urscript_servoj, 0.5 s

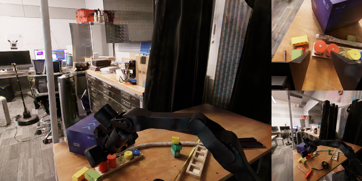R joints 20 127 119 -45 11 15, 548 166 93, 61 2 -79, 3 -100 0, 46. Camera 51 462 506, 71 -65 -27, -68 -73 -2
servoj([0.3528, 2.2230, 2.0727, -0.7866, 0.1985, 0.2604])
rq_move(119)

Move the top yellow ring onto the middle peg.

servoj([0.3521, 2.1771, 2.0041, -0.7552, 0.2055, 0.2663])
rq_move(117)
